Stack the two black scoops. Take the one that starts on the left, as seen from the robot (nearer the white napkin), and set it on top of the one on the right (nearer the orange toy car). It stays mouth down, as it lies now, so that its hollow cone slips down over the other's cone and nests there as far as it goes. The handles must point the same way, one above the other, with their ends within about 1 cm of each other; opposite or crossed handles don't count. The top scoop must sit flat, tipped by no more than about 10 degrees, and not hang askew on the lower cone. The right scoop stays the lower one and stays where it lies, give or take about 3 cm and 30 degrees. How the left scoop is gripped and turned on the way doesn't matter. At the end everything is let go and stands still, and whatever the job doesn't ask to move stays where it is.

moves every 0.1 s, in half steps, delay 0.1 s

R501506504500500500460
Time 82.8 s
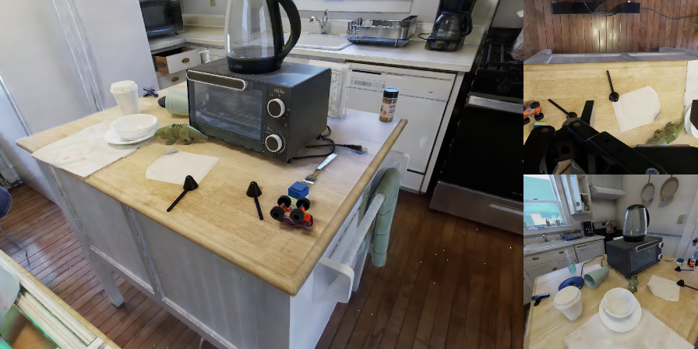C533 R444501360481598508418480553088e359447289

R500512506500498500460
R501544526499496497460
R504574544498494495461
R504616565497490490471
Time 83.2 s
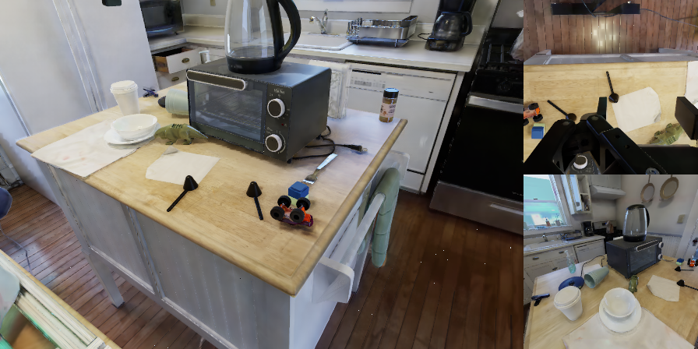C533 R444503361481598508418480553061e359446289

R503648575495488490481
R502668577496486488490
R503678575494486487500
R506680568495486485500
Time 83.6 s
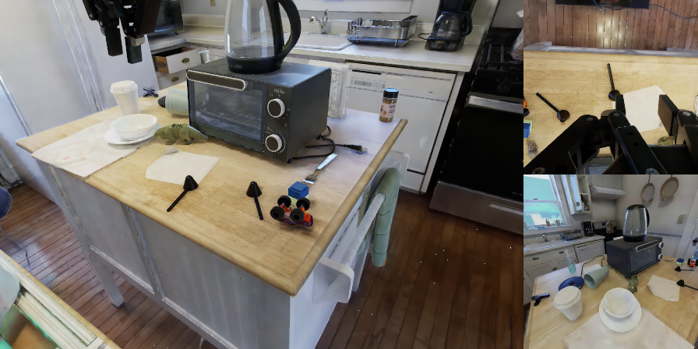C533 R445524372484599506414484548037e363444293

R505680563495486485500
R506682560495484485500
R506682555494484487500
R507682551494484487500
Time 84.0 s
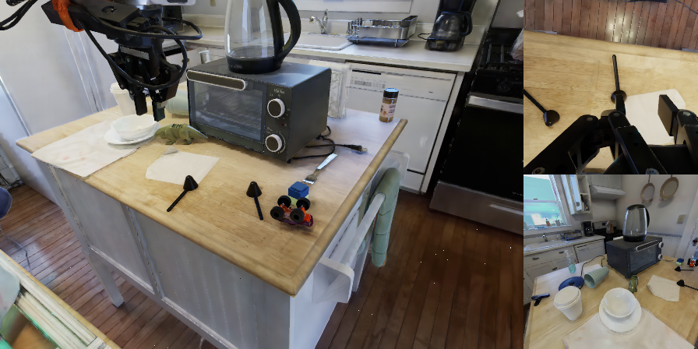C533 R444551382490599503410490543037e371440303

R509682546496484488500
R510668538496484488500
R510654531495486490500
R510620525498488493500
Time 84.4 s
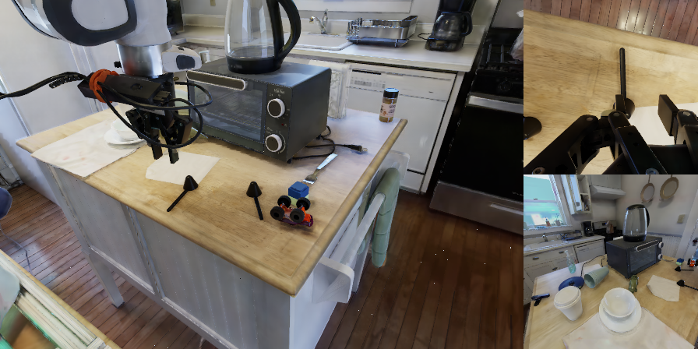C533 R444577388497600501407497536037e383438321

R510594520499492496500
R509558516501494496500
R510532514
R510512514
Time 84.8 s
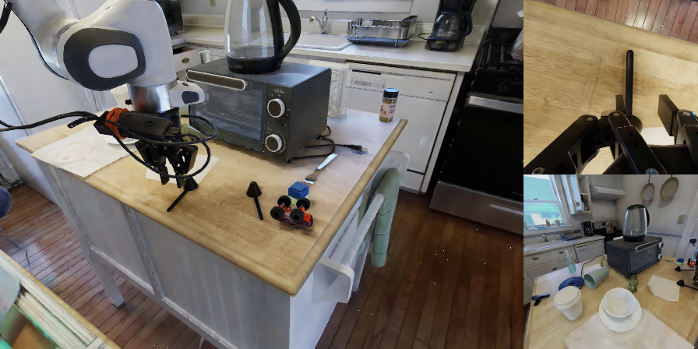C533 R445592389499600499406499533037e391439335

R507500515
R505496515
R506496513
R504496512
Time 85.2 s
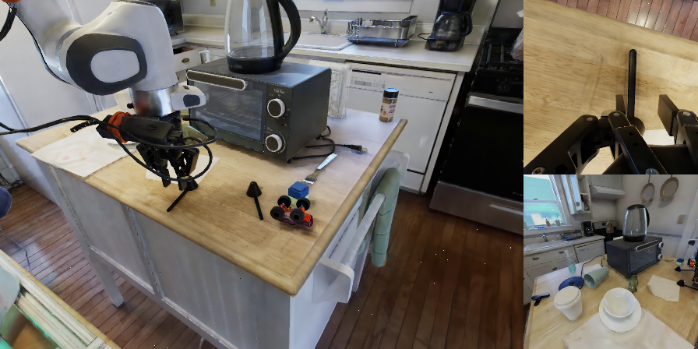C533 R445593390499600499405500533037e392440337

R504496512
R505498510
R502498507
hold
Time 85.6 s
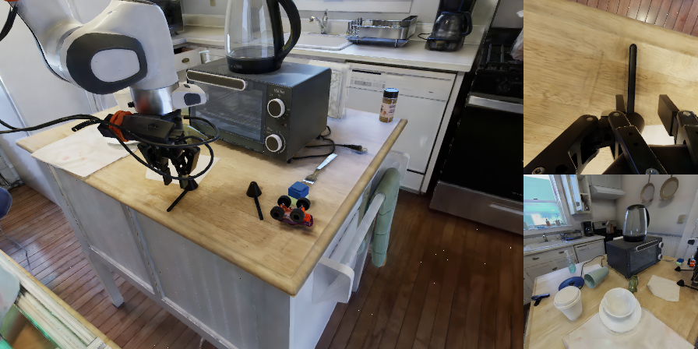C533 R445592391500600500405500532037e392440337

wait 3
R501508496
R502512494
R502514494
R503516492
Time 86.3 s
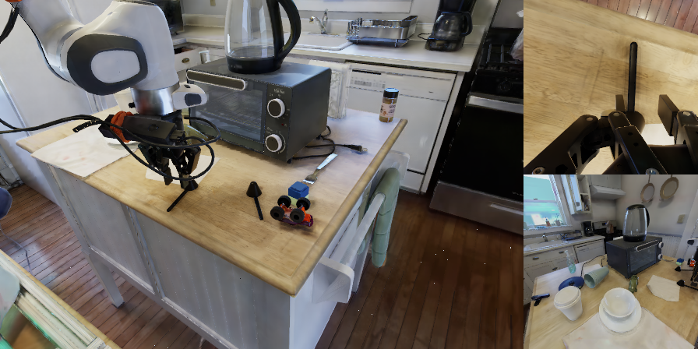C533 R446593391500600500405500532037e392440338

R503516492
R503514492
R502516494
R501516496
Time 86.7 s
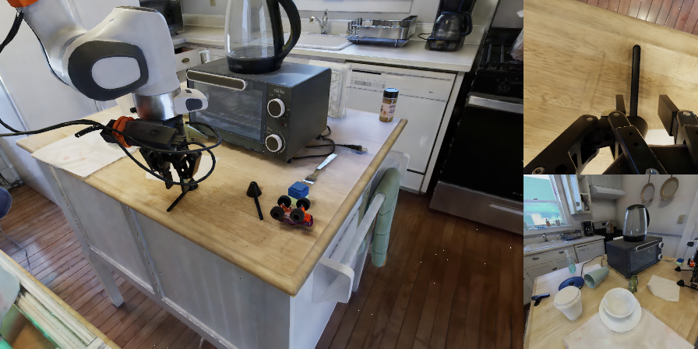C533 R446595390500600500405500532037e393441340

R501514496
R501514496
R501516498
R501512498
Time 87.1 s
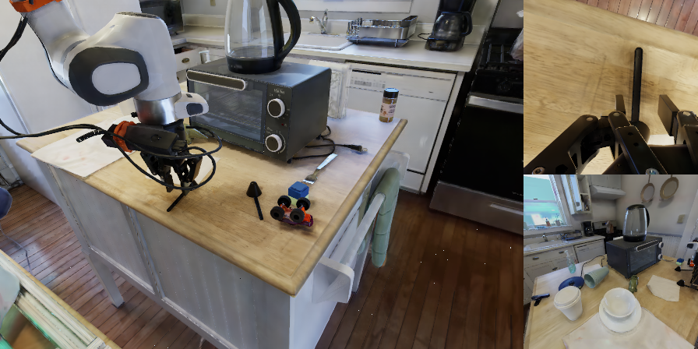C533 R446597390500600500405500532037e394442342

R501514498
R503514499
R503514499
R503514499
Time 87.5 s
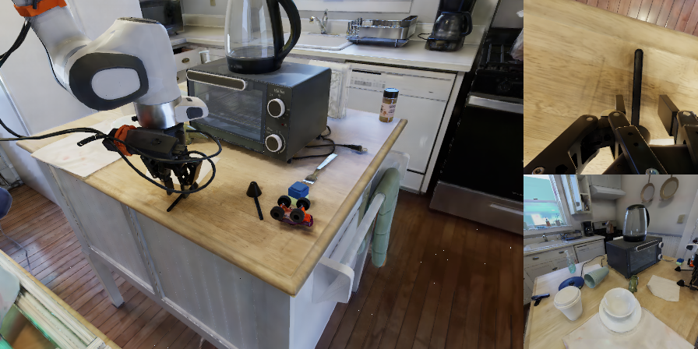C533 R446599390500600500405500532037e395442344

R505512498
R505512498
R505510498
R505510498
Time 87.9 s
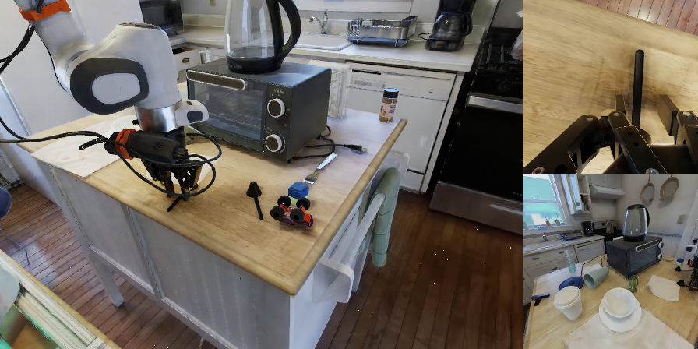C533 R446601390500600500405500532037e396443346

R500500500
hold
hold
hold
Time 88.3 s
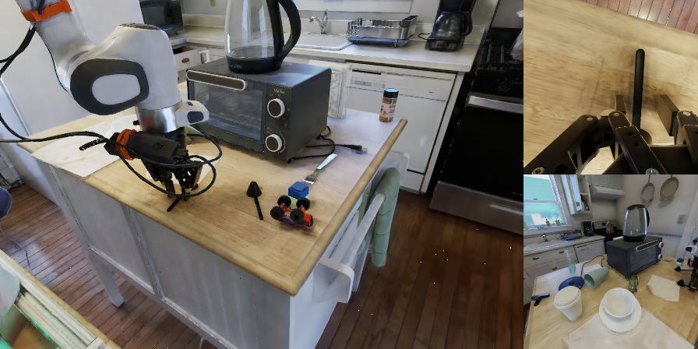C533 R446601390500600500405500532037e396443346

R500502500500500500485
R500502500500500500485
R498502499500500500465
R495498496500500500476
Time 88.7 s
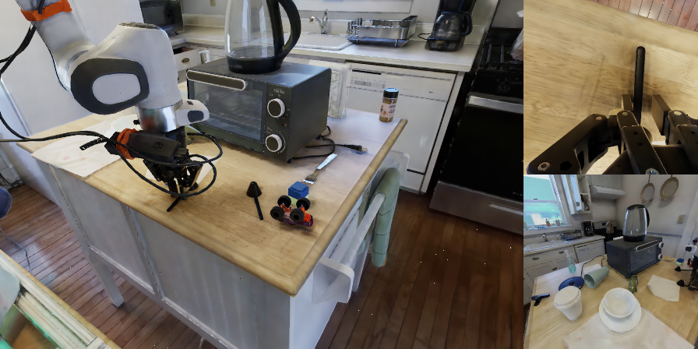C533 R446601391500600501405500532023e396443346

R498498495500500500478
R496498494499500502486
R496498494499500502493
R496498494499500502493
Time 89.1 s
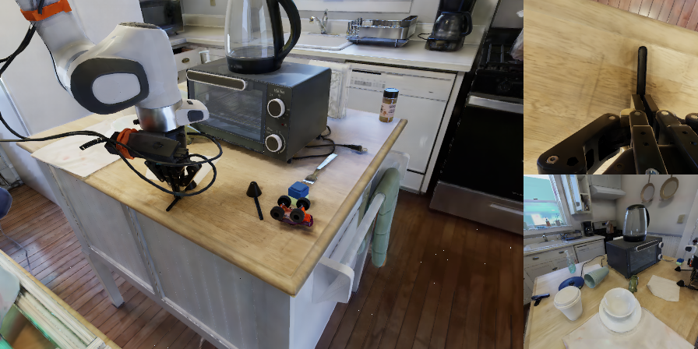C533 R446601391500600501405500532007e396443346

R496498494499500502493
R496498494
R496498494
R496498494
R498498495
R498482495
R498468495497500501493
R506444494
R514424496499498497493
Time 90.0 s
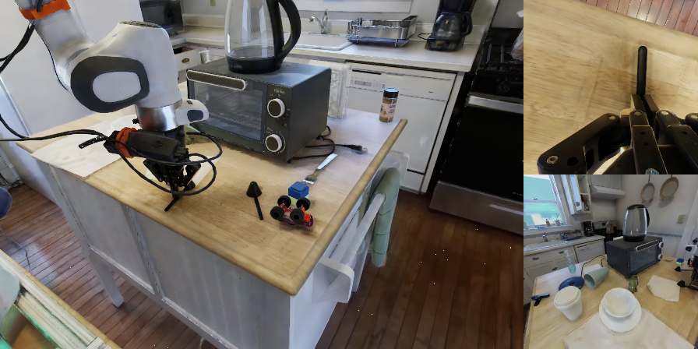C533 R445600390499600499405499531007e395443345

R542424496501490498493
R564432493503482499493
R582446489503476499493
R597464483501472498493
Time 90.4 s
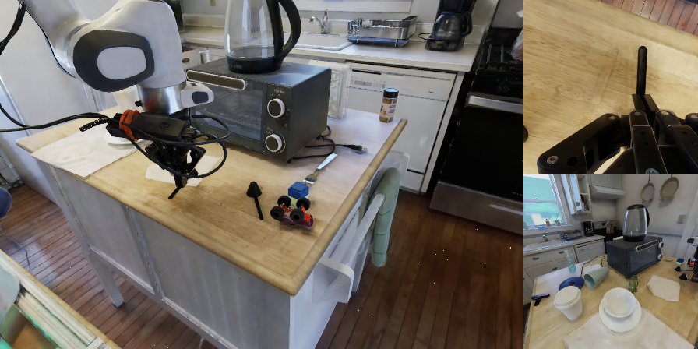C533 R450591389499600500403499525007e393440337

R602478481499470497493
R606488482498468499493
R582498489498476499493
R586508490496476499493
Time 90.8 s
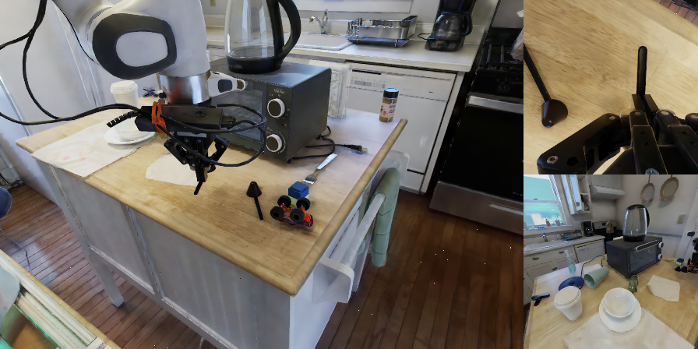C533 R463586386500600501401499510007e394440336

R588514491496474499493
R594514491498472499493
R586514492498478499493
R577514491497480501493
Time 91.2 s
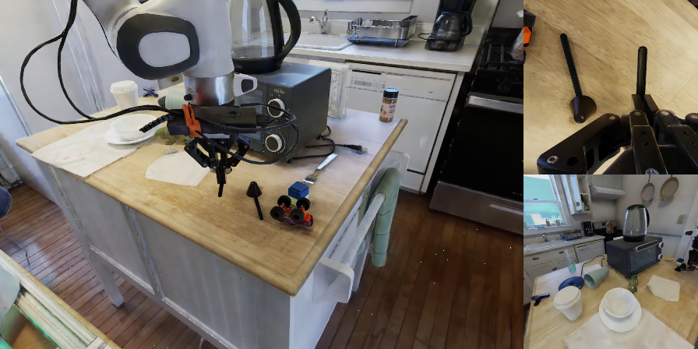C533 R474587384500600501400500497007e399442341

R565514496497484501493
R558514499498486499493
R551512501498488499493
R542512502498490499493
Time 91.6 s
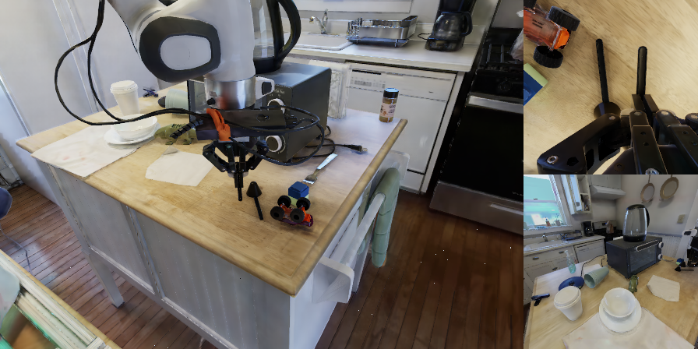C533 R482588382500600500401500488007e403445344

R537510504500492500493
R533508503500492500493
R528506506
R527508503
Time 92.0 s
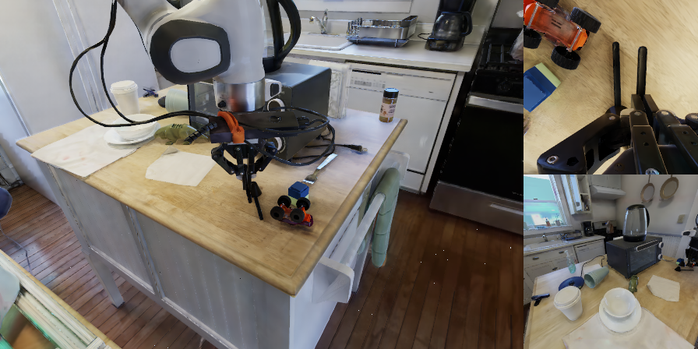C533 R485589382500600500401500484007e405446346

R528508504500496500493
R526508505
R521506505
R517506506
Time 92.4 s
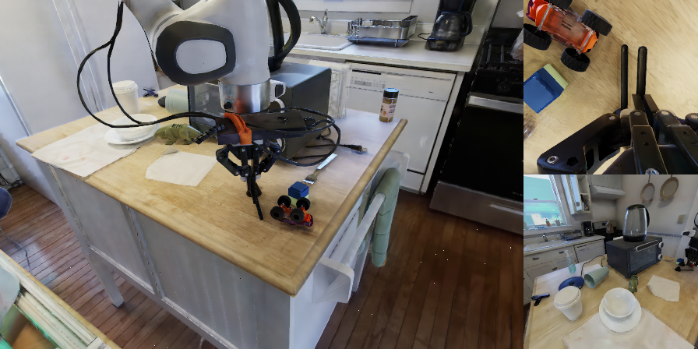C533 R488589381500600500402500482007e406447347

R513504507
R513504507
R513504507
R511504504
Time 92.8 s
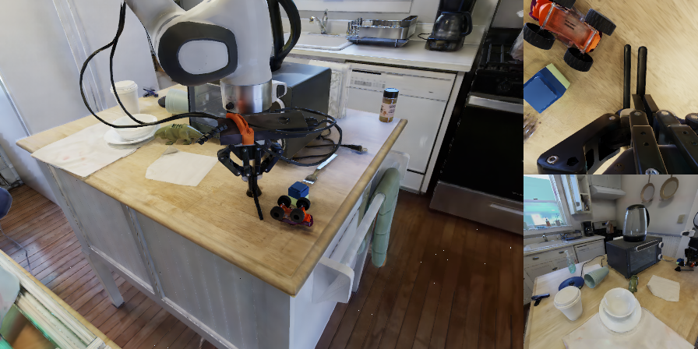C533 R488589382500600500402500482007e407447347

R508504503
R504502501
hold
hold
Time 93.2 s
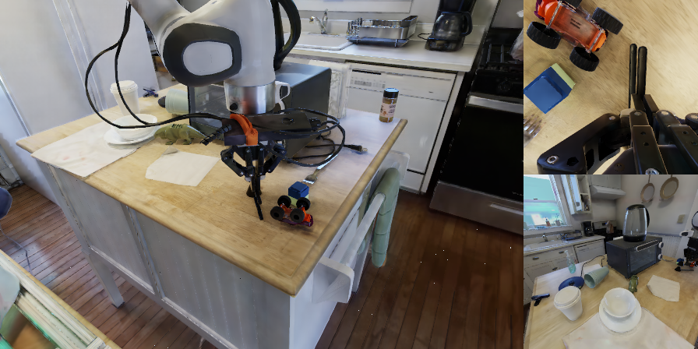C533 R490590382500600499402500482007e408448348

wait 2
R499504502
R499510502
R501520503
R503530503
R506526502
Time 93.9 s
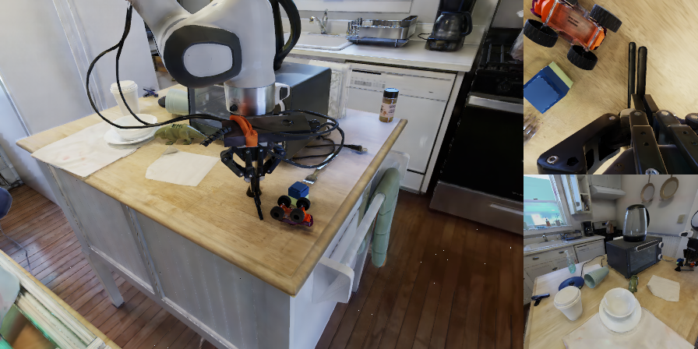C533 R489591383499600500402499482007e408448349

R508528501
R510526501
R510524501
R510522501
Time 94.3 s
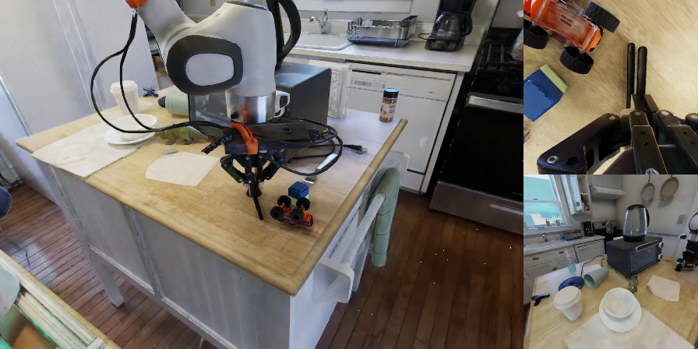C533 R489595383498600499402498482007e410450350

R510522501
R510518501
R510516501
R510514501
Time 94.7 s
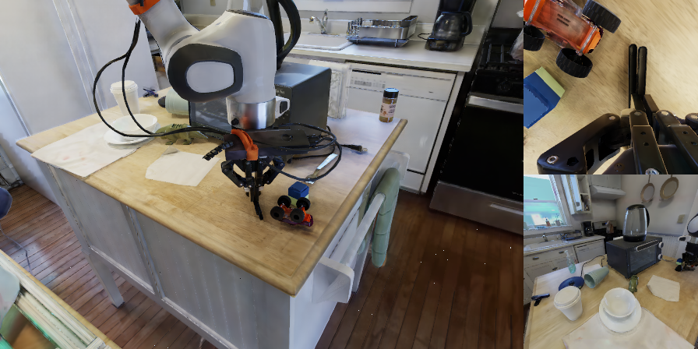C533 R488597383498600499402498482007e411451352

R510512501
R510508501
R510506501
R510504501
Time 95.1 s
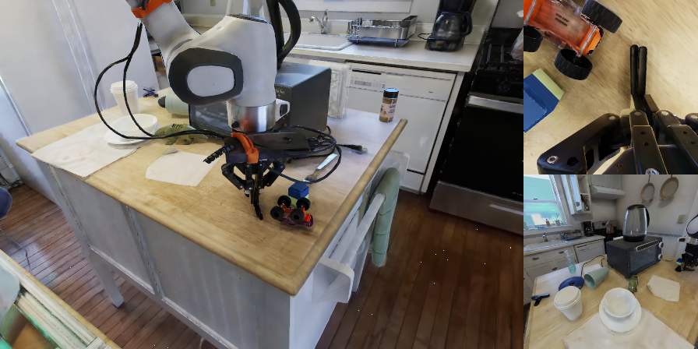C533 R489599383498600499402498482007e412452352

R510504501
R508504501
R504502499
hold
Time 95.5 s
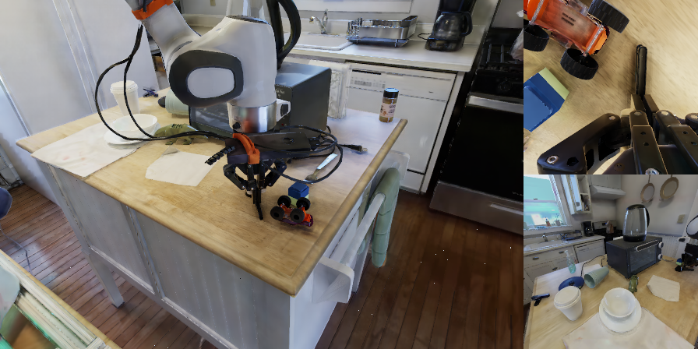C533 R490599383500600499402500482007e412452353

hold
hold
hold
R498500499500502500530
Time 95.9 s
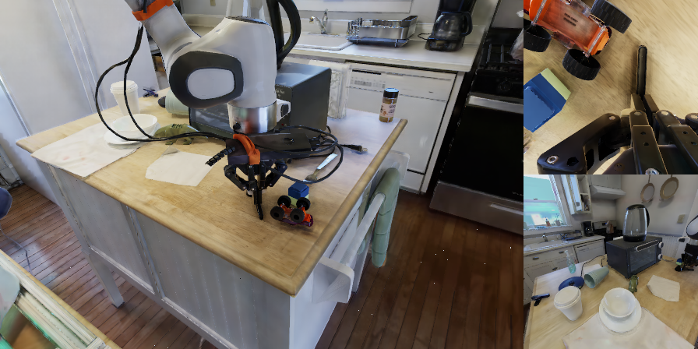C533 R490599383500600499402500482007e413452353

R498500499500502500530
R498500499500502500529
R498500499500502500520
R498500499500502500511
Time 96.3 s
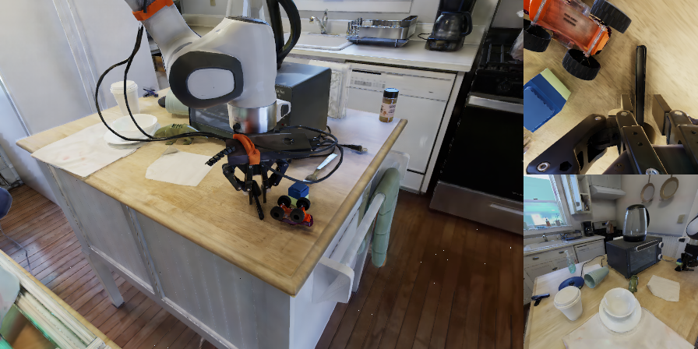C533 R490599383500600500402500482030e413452353

hold
hold
hold
hold
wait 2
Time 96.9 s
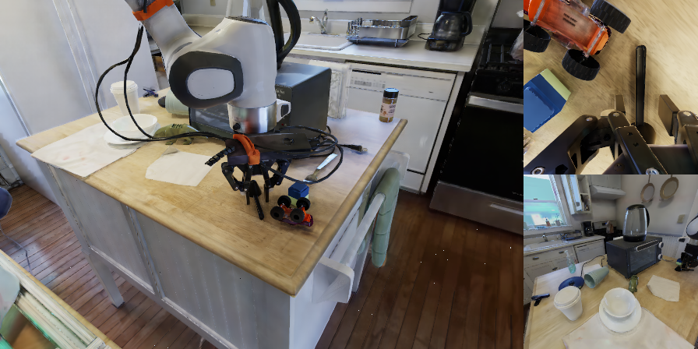C533 R490599383500600500402500482037e413452353

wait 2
R498490499
R498482499
R498460499
R498438499
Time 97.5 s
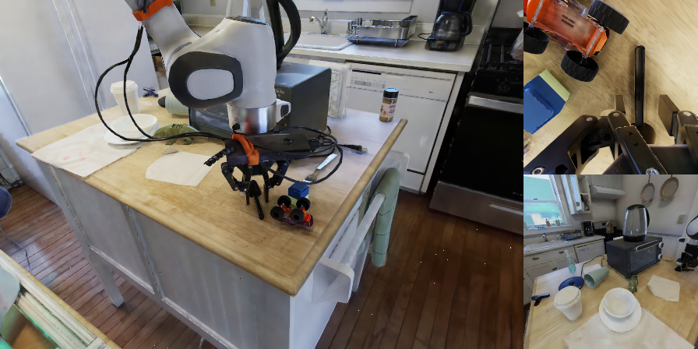C533 R490599383500600500401500483037e412452352

R496412499497498501540
R491394497497498503540
R489390496499498504540
R487392495499498504539
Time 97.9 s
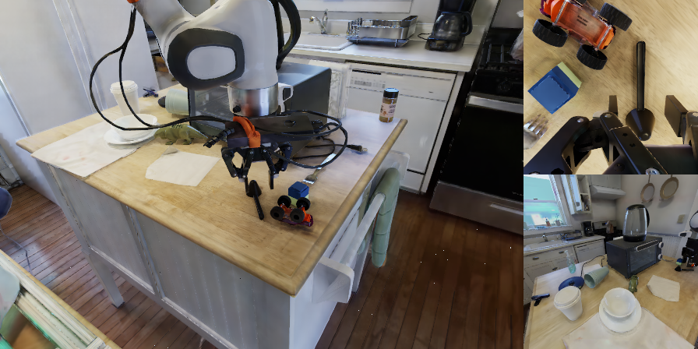C533 R491589383501600500401501483053e408448348

R487412493497498503530
R487432493497498503521
R487458493495498502512
R487478493495498502500
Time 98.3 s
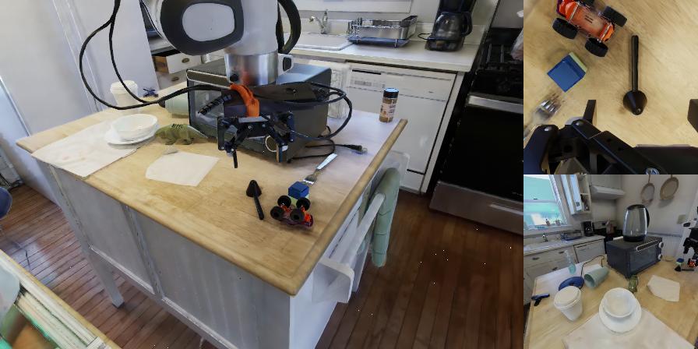C533 R491577384501600502401502483086e403444342

R488488492495498502500
R488492492494498504500
R490492492494498504500
R490492492495498502500
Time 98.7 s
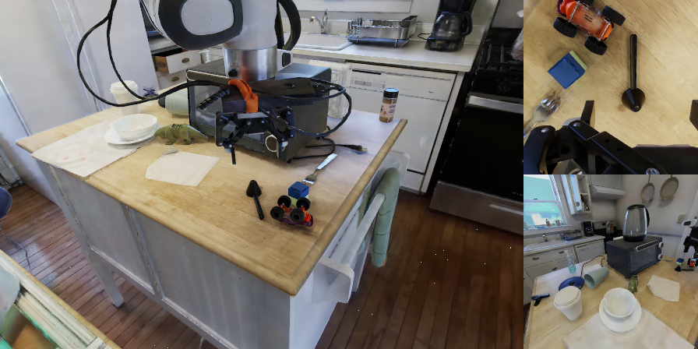C533 R491576384501600501401501483088e402444341

R496490494
R497490497
R498494499
hold
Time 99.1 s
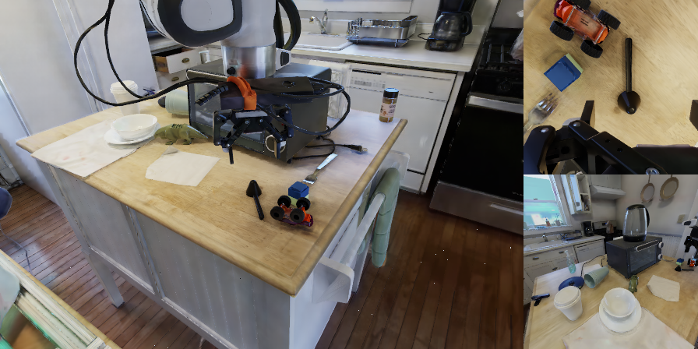C533 R490576383500600499402500482088e402443341

hold
hold
hold
hold
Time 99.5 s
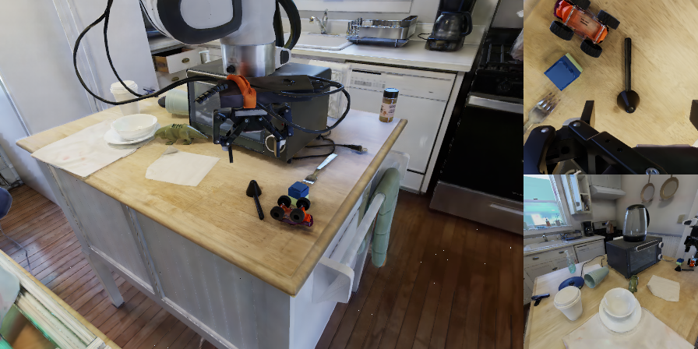C533 R490575383500600499402500482088e401443340

hold
hold
hold
hold
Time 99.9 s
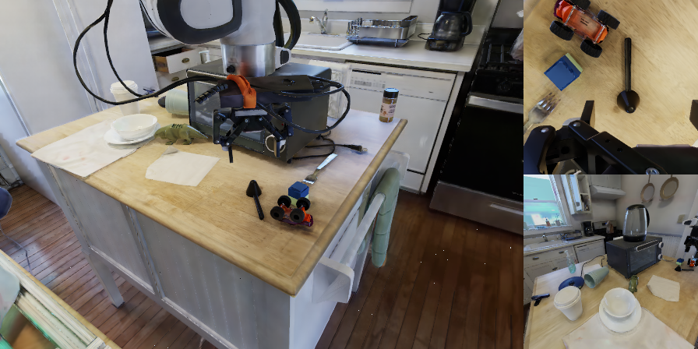C533 R490575383500600499402500482088e401443340

hold
hold
hold
hold
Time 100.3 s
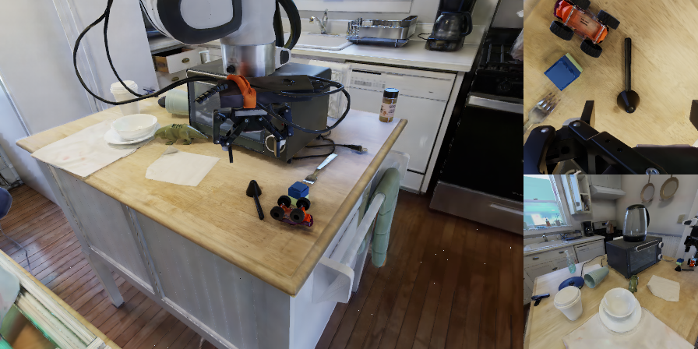C533 R490575383500600499402500482088e401443340

done
